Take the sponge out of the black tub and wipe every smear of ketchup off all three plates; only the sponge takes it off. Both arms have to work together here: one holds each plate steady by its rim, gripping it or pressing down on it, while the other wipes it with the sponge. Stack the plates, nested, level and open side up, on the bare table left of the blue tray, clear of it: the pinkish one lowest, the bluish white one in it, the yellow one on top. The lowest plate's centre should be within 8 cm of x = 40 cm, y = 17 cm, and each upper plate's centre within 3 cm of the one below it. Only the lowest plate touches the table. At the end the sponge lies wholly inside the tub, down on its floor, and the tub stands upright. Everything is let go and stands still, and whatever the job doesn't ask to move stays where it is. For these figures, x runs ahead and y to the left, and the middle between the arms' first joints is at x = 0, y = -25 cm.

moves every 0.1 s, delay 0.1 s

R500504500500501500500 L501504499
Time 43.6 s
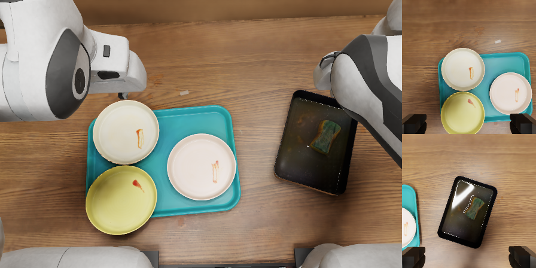C569 R570647328501600500600499500079e571562212 L446646327501600501600499502079e446562210

R501508500500502500500 L503507499
R502521500501506500500 L508521496500501498493
R503534500501509500500 L512534493500501496493
R505557499502515500496 L521557489499502493491
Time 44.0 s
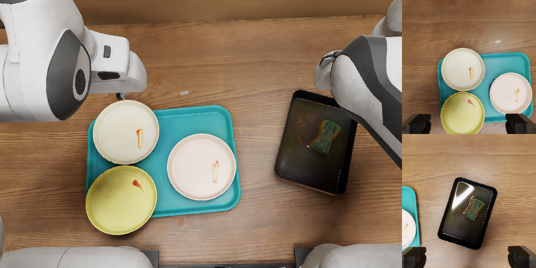C569 R570648328501600502600499498078e571562213 L446647327501600502600499502069e445561211

R506573499502519499500 L527574485498503491493
R507586499501522499495 L531587483498504490484
R507593498501523499500 L532593481497504489500
R507595499501524500500 L531594481497504489483
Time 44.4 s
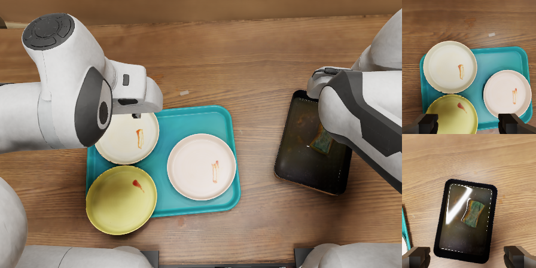C569 R572665329503600507598499481070e569560221 L454665323508600503600492500050e443559217

R507596499501525500500 L530594482497504489500
R506595500500523500500 L528594483497504491486
R506594500499520500500 L525594483496504494500
R502584500498515502500 L518587486496503498493e564515625
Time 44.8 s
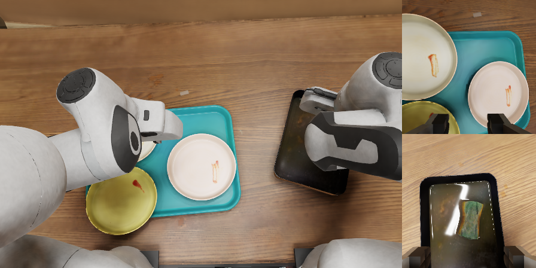C569 R575690329507599511591498459070e569556246 L464689318523597502597477497031e442555239

R501575501498512504500e537532616 L514581490497503501500e576526613
R501562504499509504500e528533598 L510568496498503502500e571530594
R503554504499506503500e516534586 L508559499499502503500e562531579
R502544502498504502500e507529567 L505546501499502504500e547527559
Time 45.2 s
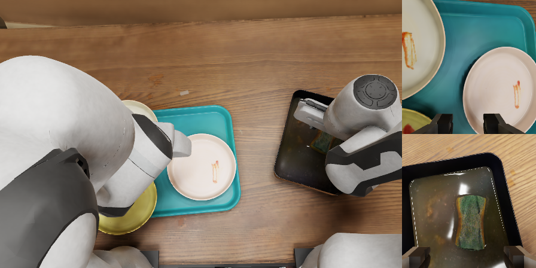C569 R574705329506599511587500451070e576560270 L468706313527596500596473496029e454557263

R501534501497503501500e500523550 L502532502498502505500
R500523502497501500500 L500518504499501504500
R499513503 L500508504
R499507502 L500503502
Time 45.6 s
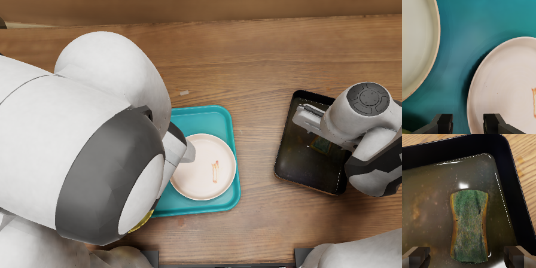C569 R575713328506599509586500449070e578565283 L469715313525597497597475496029e463563275

R500504501
R501504500 L501502499
R500504500 L501502499
R500504500 L501502499
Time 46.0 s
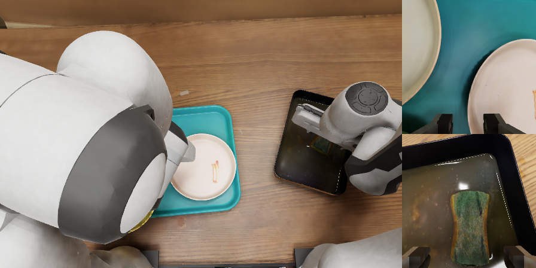C569 R575713329506599509586500449070e577565284 L469715314524597499597476495029e463563275

R499504500 L500502500
R499503500 L499502500
L499502500
hold
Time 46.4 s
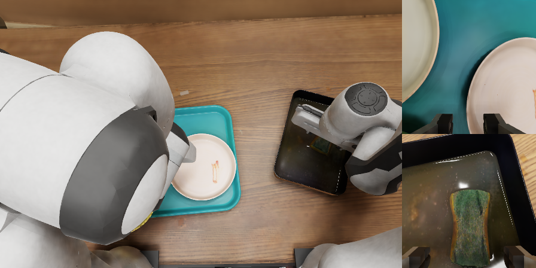C569 R575714329506599509586500449070e577566285 L469715313523597499597476495029e464563275

hold
hold
hold
hold
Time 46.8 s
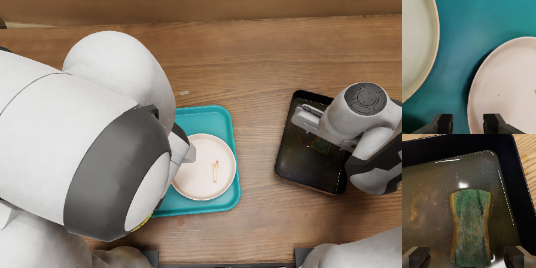C569 R575715329506599509586500449070e577566285 L469715314523597498597477495029e464564276

hold
R501505501 L501504500
R502511501 L502509500
R503517502 L503513500
R502523504 L504516499
R501524505 L505515500
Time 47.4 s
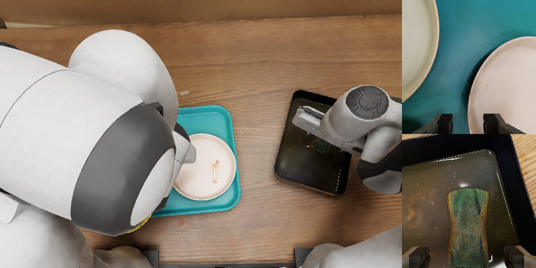C569 R576716328505599510586500448070e576568288 L470717313523597499597477495029e466565278

R501523506 L505514500
R501519507 L504511500
R501515507e530511511 L504509500
R502511507e532507504 L504506500
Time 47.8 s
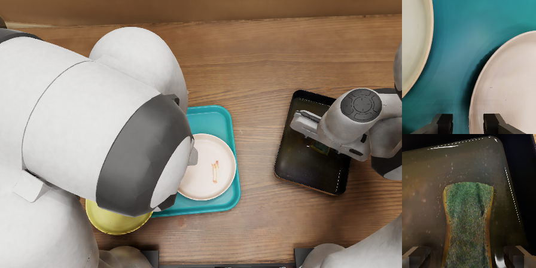C569 R576721328506599508587499450070e575573295 L470721313522597499597478495029e469567281

R502507505501503501500 L504505500
R502504503 L504504500
R501502503 L504503500
R499502504 L504502500
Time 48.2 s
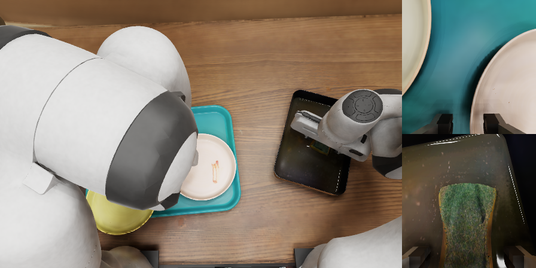C569 R577723329504600508587500450070e582574296 L470722313522598499597478495029e470569283

R498502504e509500498 L504501500
R499502504e508500498 L504501499
R499501503 L504500499
R501501502 L503500499
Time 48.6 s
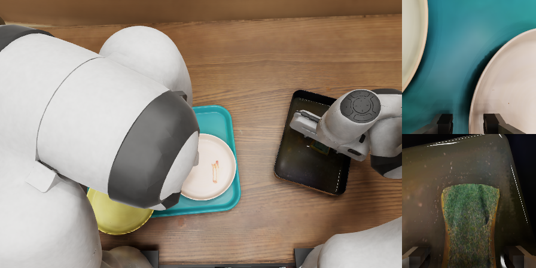C569 R576724329505599509586500449070e584574296 L471722313523597499597477495029e470569283

hold
hold
hold
hold
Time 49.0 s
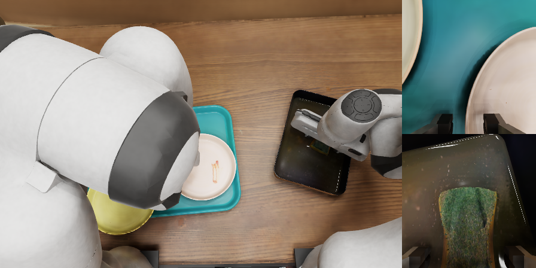C569 R576724330505599509585500448070e585575296 L471722313523597498597477495029e470569283

hold
hold
hold
hold
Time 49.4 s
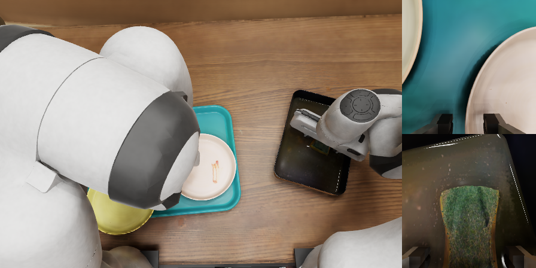C569 R576724330505599509585500447070e585575296 L471722313523597498597477495029e470569283

R501500499500498499460 L499500500500500500472
R501500499500499499460 L499500500500500500472
R500499499500499500460 L500500500500500500488
R499499499500499500460
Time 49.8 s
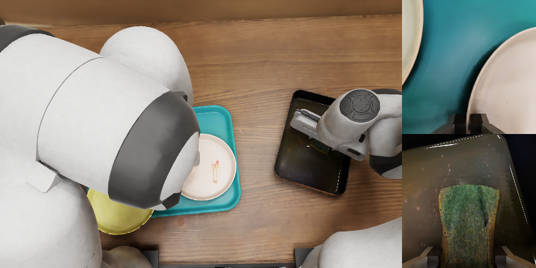C569 R576724330506599509585500448043e585575296 L471722313523597498597477495004e470569283

R499499499500500500460
R499499499500500500460
R499492499
R499484499
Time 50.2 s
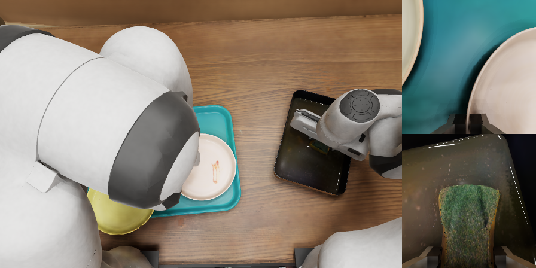C569 R576724330506599509586500448043e585574296 L471722313523597498597477495004e470569283

R499467498
R500449495
R493438489502493500490e484450418
R486431483503486500490e475447405
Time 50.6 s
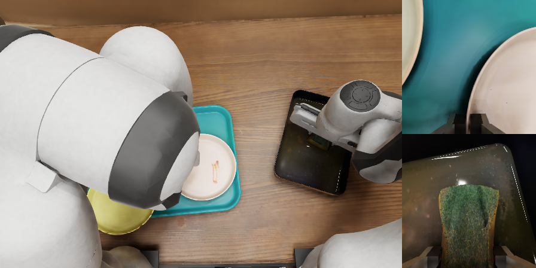C569 R576721333505600507586500449043e583572292 L471722313523597498597477495004e470569283

R477443474503478499490e475456417
R472459468503471498490e475468434
R468474466503467497490
R468487469502468497490
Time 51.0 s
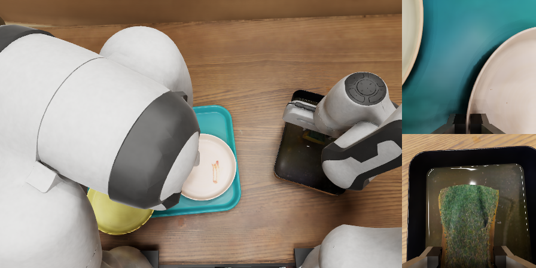C569 R567708330500599510595503469043e579562277 L471722313523597498597477495004e470569283

R467493477502467499490
R465495482503466500490
R463496485503466500490
R461496486503466500490
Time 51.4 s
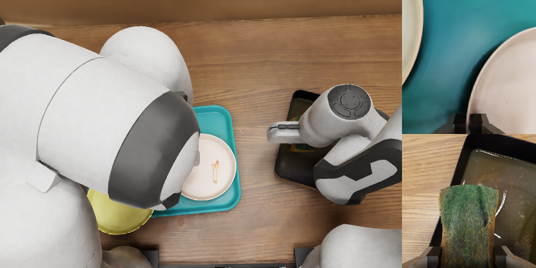C569 R557706324498599511600502503043e575560273 L471722313523597498597477495004e470569283

R460497485503466501490
R459498484503465501490
R460499483502466502490
R460501483502466502490
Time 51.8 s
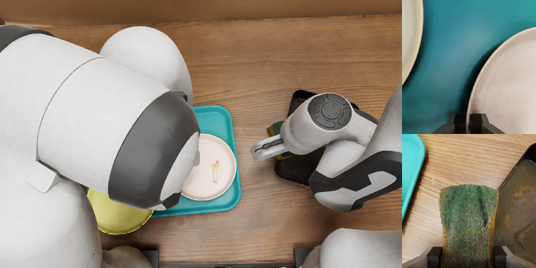C569 R545706320494599512593501537043e572560273 L471722313523597498597477495004e470569283

R460501483502465502490
R460502482501465502490
R460502483501465502490
R460502483501465502490
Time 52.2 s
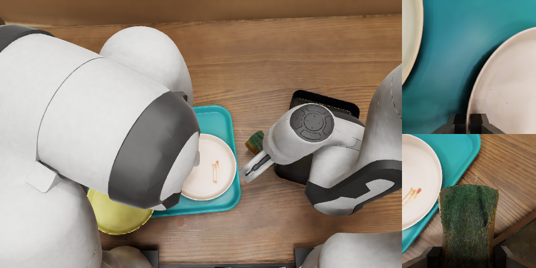C569 R534706315490599511575501567043e569561274 L471722313523597498597477495004e470569283

R458504484501465502490
R456505484501465502490
R454511485501470502490
R453516485500475502490
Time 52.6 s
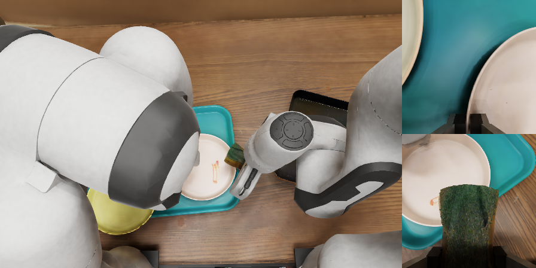C569 R522706309485599508547500588043e567562277 L471722313523597498597477495004e470569283

R461519489500485501490e489521540
R470521494499493500490e491521538
R483516499
R491511502
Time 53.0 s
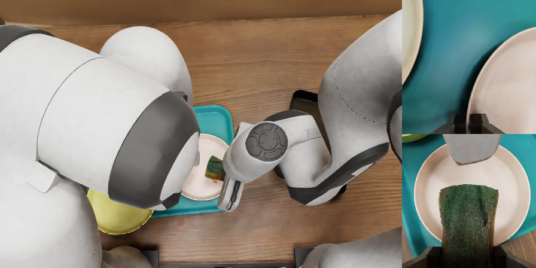C569 R511710305483598506530500595043e564566284 L471722313523597498597477495004e470569283

R497506502
R499503502
R500502501
hold
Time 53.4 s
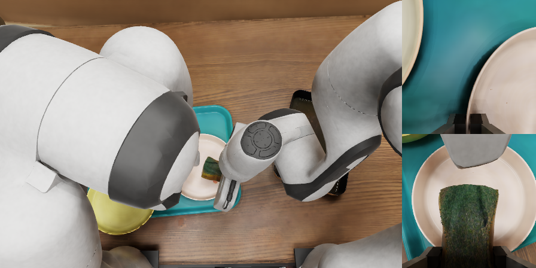C569 R509712305483598504529501596043e563568288 L471722313523597498597477495004e470569283

hold
hold
hold
hold
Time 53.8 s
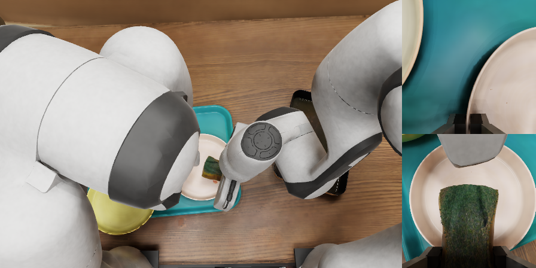C569 R509712305483598505530500595043e563568288 L471722313523597498597477495004e470569283

hold
hold
hold
hold
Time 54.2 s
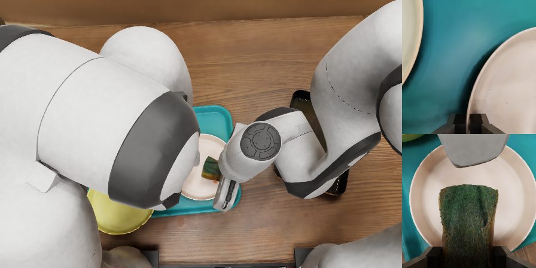C569 R509712305483598505531500595043e563569289 L471722313523597498597477495004e470569283

hold
R494503502
R487507504
R480515504
R474521503
R475528500
R477532498
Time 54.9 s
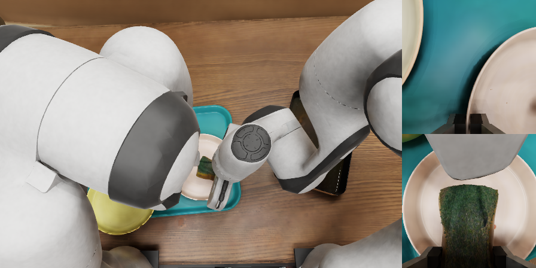C569 R505715306484599507531499595043e561572293 L471722313523597498597477495004e470569283

R481530497
R484527497
R493519501
R500511505
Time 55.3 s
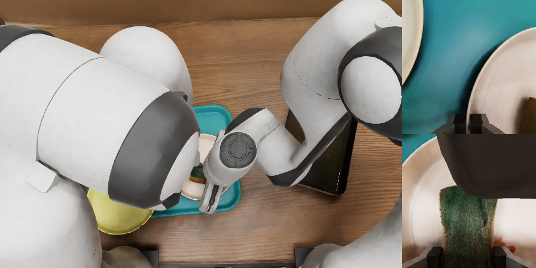C569 R500723305484599506530499595043e559579302 L471722313523597498597477495004e470569283

R505507516
R509507528
R507507535
R506507539
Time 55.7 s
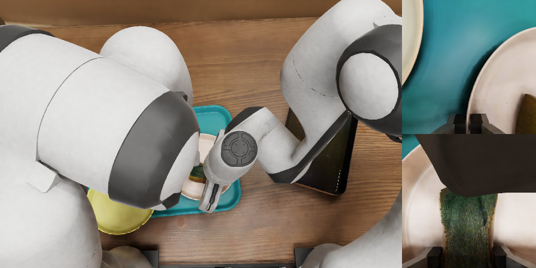C569 R500724307483598506531500595043e559581303 L471722313523597498597477495004e470569283

R504508525
R503509508
R498509488
R495508475
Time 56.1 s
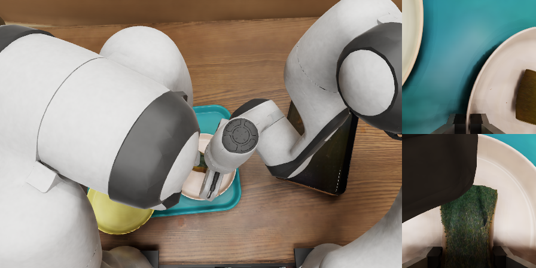C569 R501724313483598506531499595043e560581304 L471722313523597498597477495004e470569283

R492507469
R491508464
R498508472497500499490
R506508482496499499490
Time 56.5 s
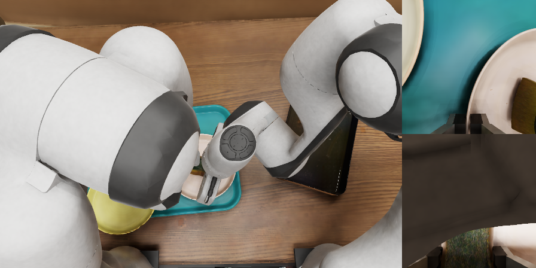C569 R498724311482598509531497595043e559581303 L471722313523597498597477495004e470569283

R514508499496499498490
R517508511496499498490
R516508518496499498490
R513508524497499498490
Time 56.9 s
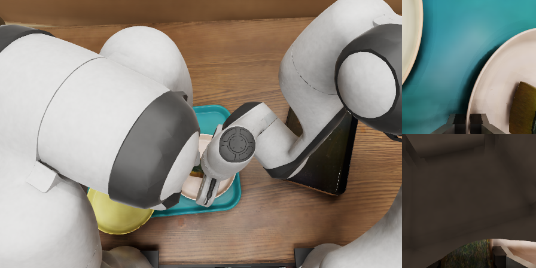C569 R499724310482598507531499595043e559581303 L471722313524597498597476495004e470569283

R512500518
R511493510
R515477501
R519461493
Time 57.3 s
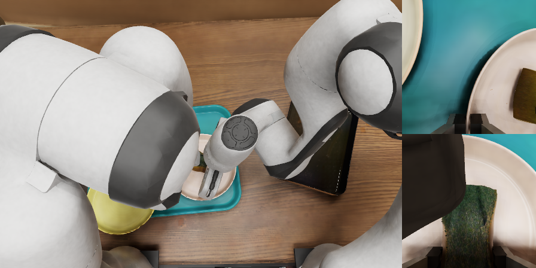C569 R500724314482598505531501595043e560581303 L471722313524597498597476495004e470569283

R534450493
R549442494
R563450517503499498490
R572464537503499497490
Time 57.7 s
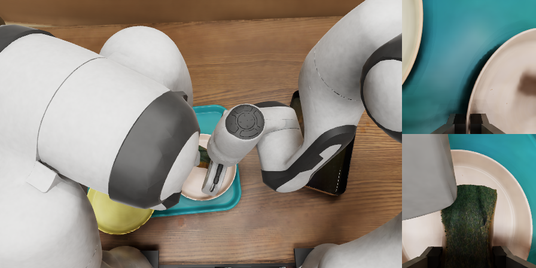C569 R504714315482598502531503595043e565573295 L471722313524597498597476495004e470569283

R574478552502500496490
R568489558500500496490
R553494549 L499491500
R538496542 L499483500
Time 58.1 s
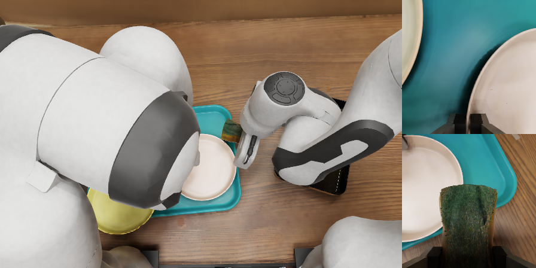C569 R524707331486599506532498595043e580567286 L471722313524597498597476495004e470569283

R521499530498498500490 L497468500500500496497
R512500520497498501490 L494453501500500493497
R505501510497498501490 L492449501501499490497
R503500503497498501490 L491449500501498487498
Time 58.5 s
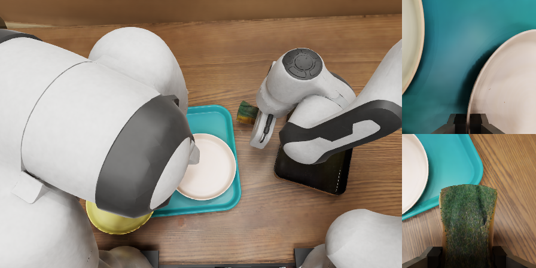C569 R532706342488599507532498595043e587569287 L471719314524597496597476493003e467566280

R503500499498498501490 L493461498501497489498
R503500497498498501490 L495472496501497492498
R504500497 L498482496501498495498
R504500497 L500488497500499497498
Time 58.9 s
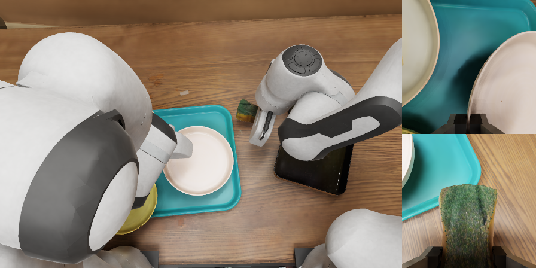C569 R532706342487599506532499595043e589570288 L469710315531595498595468494003e458560271

R504500497 L500491498499499497498
R503501496 L500491499
R502501496 L499491500
R500501495 L498492500
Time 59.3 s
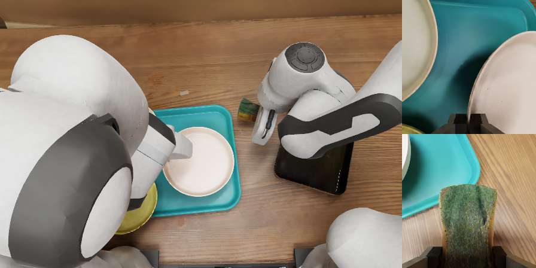C569 R533706343487599505531500595043e589570287 L469709314532595497594467495003e457559269

R500501496 L499493500
R499500497 L499496500
hold
hold
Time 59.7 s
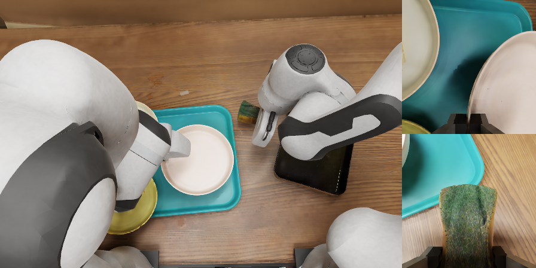C569 R533706341486599504531501595043e590570287 L469707314535594498594465495003e454558266

L500503500
L500503501
L500503501
L500503501
L500503501
L500503501
L500503501
L500503501
L493498503
L486493505
L468488510
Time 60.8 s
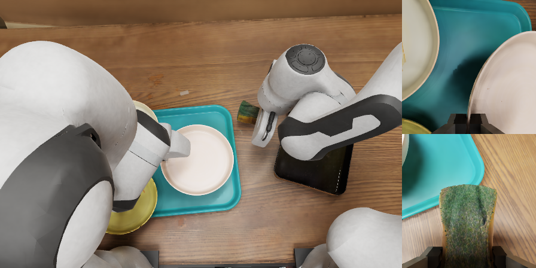C569 R533706342486599504531501595043e590570287 L468707314534594497594466495003e453558266

L453483514
L436482519502498498498
L426483522503498497498
L421485525503498496498
